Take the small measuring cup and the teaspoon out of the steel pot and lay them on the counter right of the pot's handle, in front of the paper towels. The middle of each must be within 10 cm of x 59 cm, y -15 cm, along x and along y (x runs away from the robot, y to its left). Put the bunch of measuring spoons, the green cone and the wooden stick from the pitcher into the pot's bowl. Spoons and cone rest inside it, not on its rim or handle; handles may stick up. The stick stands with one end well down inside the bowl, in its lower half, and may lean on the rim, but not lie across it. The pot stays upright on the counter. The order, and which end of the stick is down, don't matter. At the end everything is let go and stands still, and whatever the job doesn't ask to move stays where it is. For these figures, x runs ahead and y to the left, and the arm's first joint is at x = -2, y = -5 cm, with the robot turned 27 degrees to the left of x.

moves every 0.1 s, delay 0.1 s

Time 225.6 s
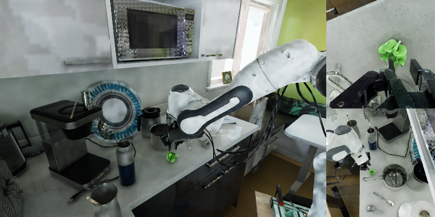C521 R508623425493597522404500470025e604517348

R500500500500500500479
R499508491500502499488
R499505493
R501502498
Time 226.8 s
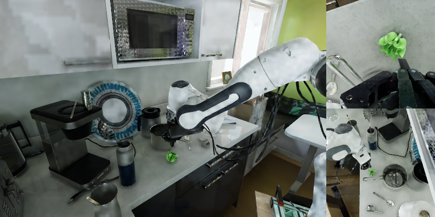C521 R508622426493597522406500467000e605517348

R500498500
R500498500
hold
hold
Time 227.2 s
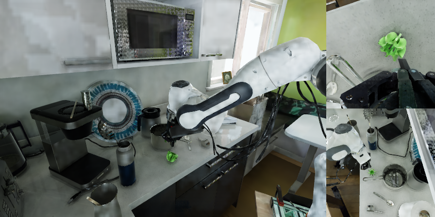C521 R508621426492597522406500467000e605517348

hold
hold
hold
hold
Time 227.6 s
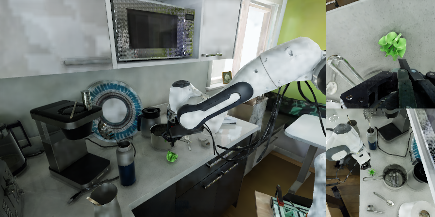C521 R508621426492597522406500467000e605516348

R500502500500508502540
R501504499500517503540
R501506498501523504540
R501507497501525505540
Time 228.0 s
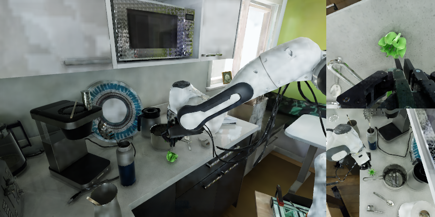C521 R509622426492597523403498476015e605516348

R501508497501526506540
R501508496501527506540
R501507496501527506540
R500507495501527506539
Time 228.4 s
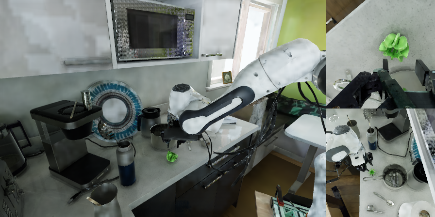C521 R510624426493596526400492503050e605516348

R499507495501527507531
R499507496501527507522
R499507497501526507514
R500507498501526507505
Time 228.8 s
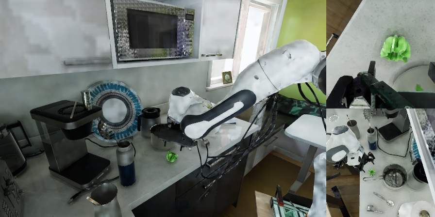C521 R510626424495595529406485530083e605516347

R499513500501518505500
R499519502501511502500
R498528507500505501500
R497533510
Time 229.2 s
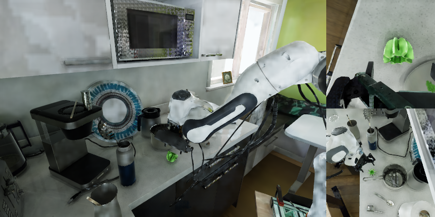C521 R510629424495595531413480546085e604517348

R496528511
R496527511
R495523511
R495521511
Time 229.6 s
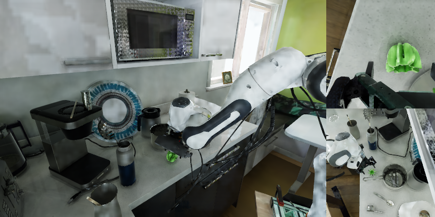C521 R510637425495595531414480547085e600518350

R496516510
R496514510
R496513510
R496512510
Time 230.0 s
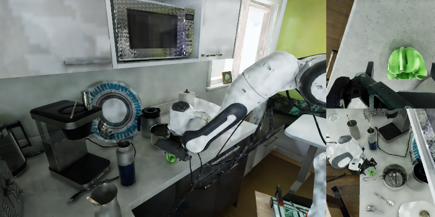C521 R510641426495595531414480547085e598520351

R496513510
R495513511
R495512510
R495509510
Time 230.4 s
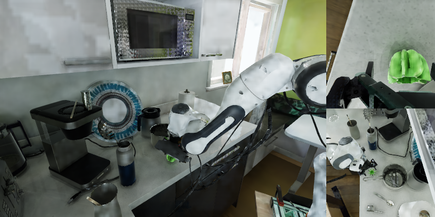C521 R510644427495595531414480546085e596521352

R495506509
R495504509
R495503509
R495502509
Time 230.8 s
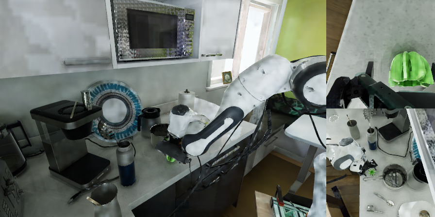C521 R510645427495595531414480547085e595521352

R495503508
R496503504
R497502501
R498501498
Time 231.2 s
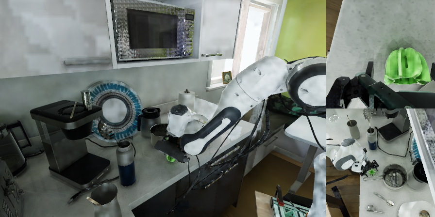C521 R509646430495595532414480547085e594522353

R499499497
R500498497
R502498498
R503499499
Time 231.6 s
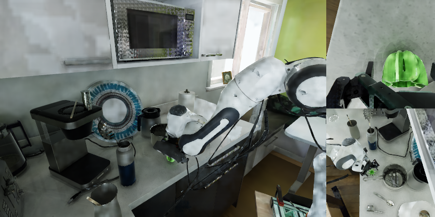C521 R508646429495595531414480547085e593522353

R503499499
R503499499
R502499499
R502499498
R502499498
R502499498
R502499498
R502499499
R501499499
R501499499
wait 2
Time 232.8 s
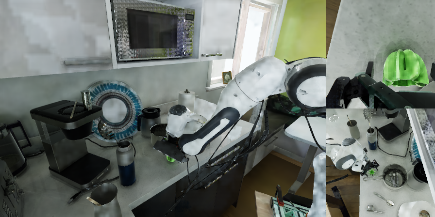C521 R508646429496595531414480547085e593522353

hold
hold
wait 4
R500500500500500500460
R500500500500500500460
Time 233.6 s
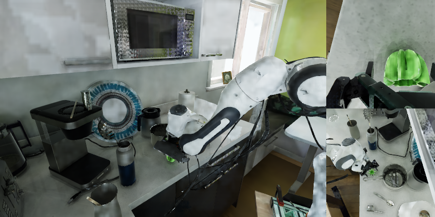C521 R509646429496595531414481547084e593522353

R500500500500500500460
R500500500500500500460
R500500500500500500460
R500500500500500500460
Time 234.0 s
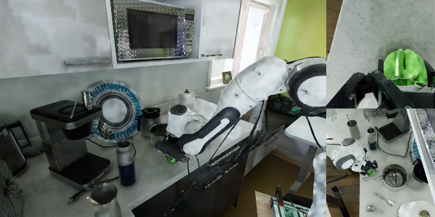C521 R509645429496595531414481547058e593522353

R500500500500500500460
R499500500500500500460
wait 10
R500492501
R500484501
R500471501500498499490
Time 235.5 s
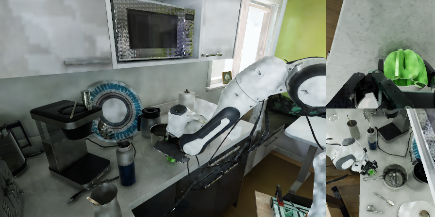C521 R509645429496595531414481547058e594522352

R500461501501496498490
R497446503501491497490
R495437505501486495490
R486433514501482494490
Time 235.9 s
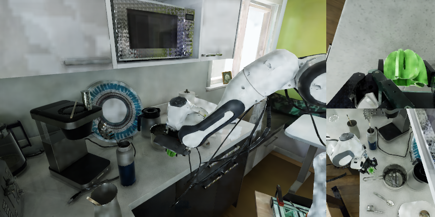C521 R508634429496595531411482542058e598520351

R478434522501479493490
R472451532501480493490
R468470539501483493490
R465485544501485493490
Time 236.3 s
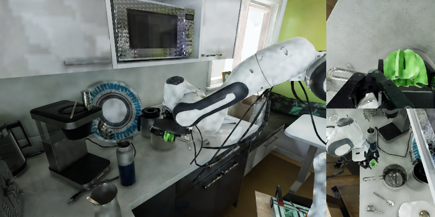C521 R504614433495595531404487523058e601518349

R471499537501490495490
R475503542501490495490
R481501546501489495490
R484496553501488494490
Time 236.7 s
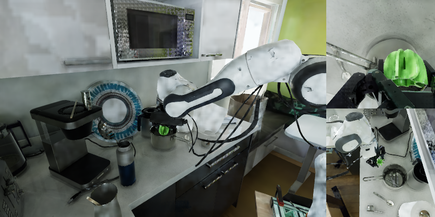C521 R497610442495595531401491510058e595522353

R487496544501491496490
R493497545501491496490
R498500547501490495490
R502500552501488495490
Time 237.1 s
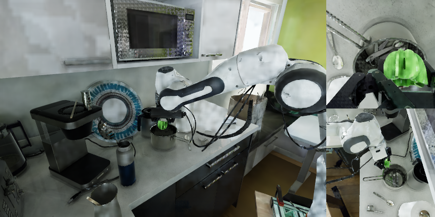C521 R496608453495595531400495499058e590526358

R501501543501491496490
R500515539501493497490
R498529534501495497490
R496531528501496498490
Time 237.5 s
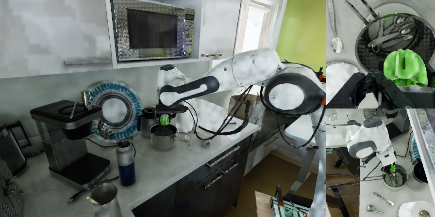C521 R499608464496595531400499490058e588529363

R493539528
R491543527
R491538524
R491539524
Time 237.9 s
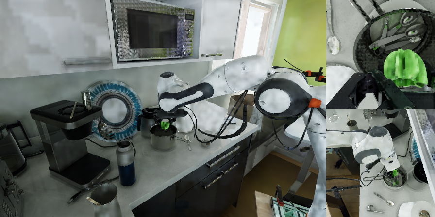C521 R499618468497595530401501488058e585533367

R491537523
R491534523
R491531521
R492527520
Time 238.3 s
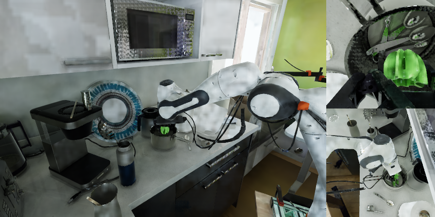C521 R499628472497595530401501488058e582537370

R492523518
R492518517
R493515515
R493514515
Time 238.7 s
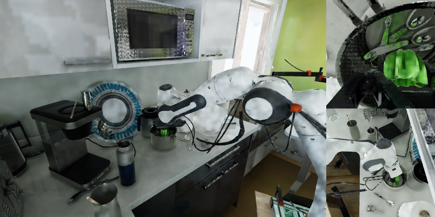C521 R498633474498595530401501488058e580540372

R493514514
R493515515
R493516515
R494513514
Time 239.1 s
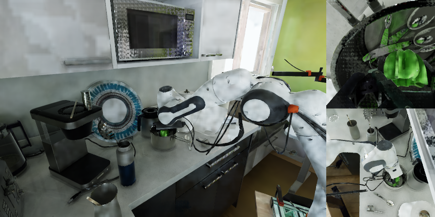C521 R498636475497595530401501488058e580541373

R494510513
R494508512
R494506511
R494506511
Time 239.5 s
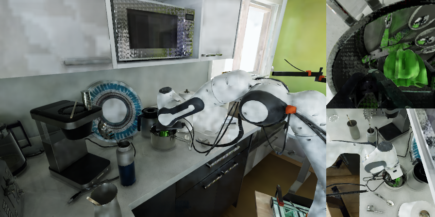C521 R498637475498595530401501488058e579542373

R494506511
R495506509
R497505507
R498503504
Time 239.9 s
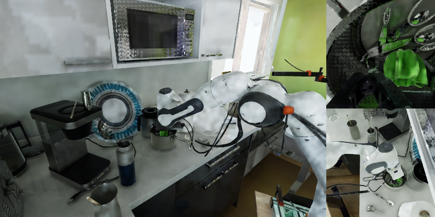C521 R497638477496595531401500487058e578543374

hold
R499498499
R500497499
R501498498
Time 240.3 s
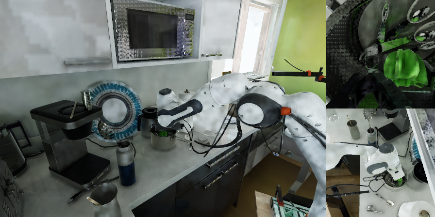C521 R496639478496595531401500487058e578544375

R502499498
R502500498
R502500498
R502500498
R502500498
R503500498
R502500498
R502500498
R502500498
R502500498
R502500498
R502499498
R502499498
R502498499
R501498499
R501498499
R501499499500500499514
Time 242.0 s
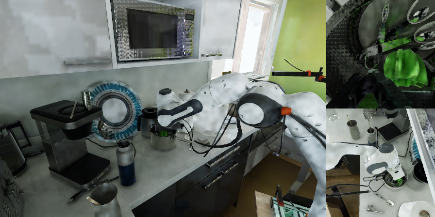C521 R496639478496595531401500487058e578544375

R501499499500500500509
R500500500500500500509
R500500500500500500505
hold
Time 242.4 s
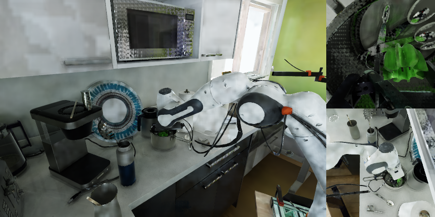C521 R497639478496595531401500487067e578544375

hold
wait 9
R500493498
R500486496
R501470491
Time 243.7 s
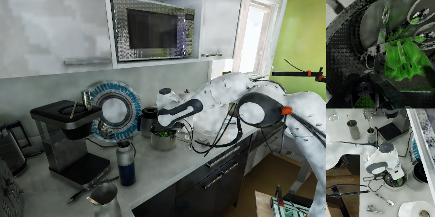C521 R497638478496595531401500487067e578543375

R502456486
R504446483
R505441480
R506450477503502506500
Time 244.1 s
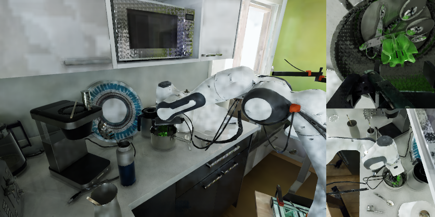C521 R496627474496595531401500487067e581539371

R506460476507503512500
R507473467504505512500
R508481458500506511500
R507485459497506508500
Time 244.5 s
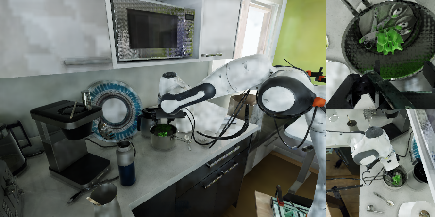C521 R496614468488593535401492487067e588530365

R505485456495506508500
R503486455494506508500
R502487451493507508500
R501490461494506507500
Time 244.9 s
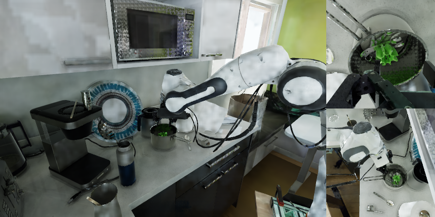C521 R497610455485594531401487491067e594524358

R501490459494506507500
R502491457493506507500
R501490452492506508500
R501491460493506507500
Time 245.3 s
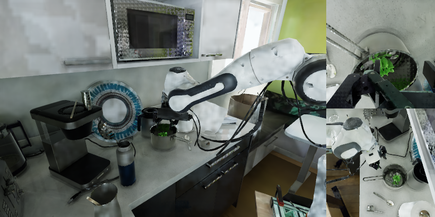C521 R497607444482595527402483495067e599520353

R501490459493506506500
R501490457493506506500
R501489452492507507500
R501491461493506506500
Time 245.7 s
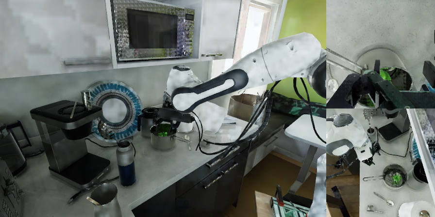C521 R497605432478595522402478499067e605517349

R501490459493506506500
R499489458492507506500
R498488453491507506500
R498490462493506505500
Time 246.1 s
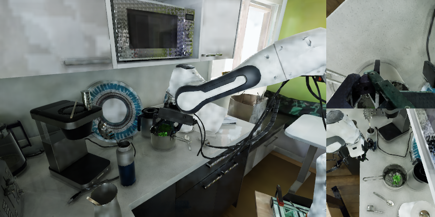C521 R497603420475595517403474503067e610515345

R496489461493506505500
R494489459492507505500
R491488454491507506500
R492489463492506505500
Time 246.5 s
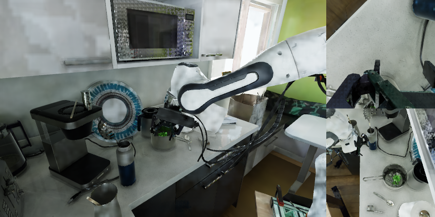C521 R495600408472595513405471507067e614513342

R490489463491507504500
R488488462491507504500
R485487458490508504500
R487489466491506504500
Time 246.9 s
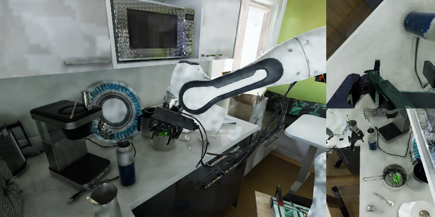C521 R492598396469595507406469513067e617513339

R485489465491506503500
R482488465490507503500
R478487461489508503500
R480488468491507503500
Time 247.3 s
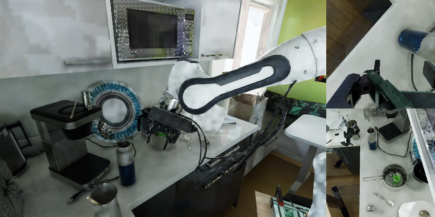C521 R489596385467595501407468518067e618513338

R476486469491506503500
R473485468490507503500
R468484465489507503500
R471487473491506502500
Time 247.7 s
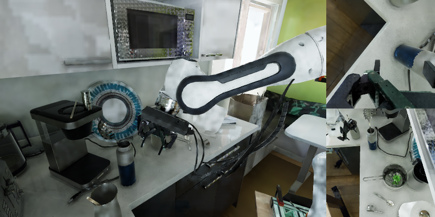C521 R484593374465594496408467523067e617513337

R468488473490506501500
R464489472489507501500
R460488468488507501500
R464490474490506501500
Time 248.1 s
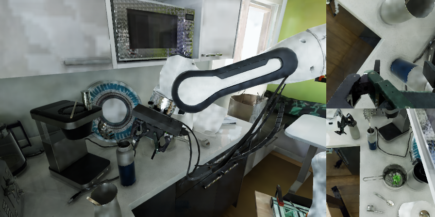C521 R478590365464593490410467528067e615513337

R463490473490506501500
R462490471489506501500
R459489467488507501500
R465490473490506501500
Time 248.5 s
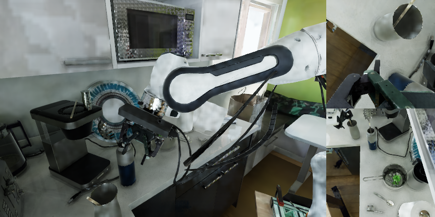C521 R471588355462591485411469532067e611514337

R464492472489506501500
R463493471488507501500
R462493470488507501500
R466494476490506501500
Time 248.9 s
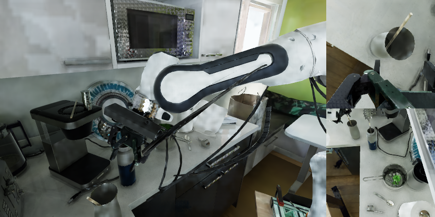C521 R464586346461590479412470537067e606515337

R468497480490506499500
R470498483491506498500
R472499485491506498500
R474499487491505498500
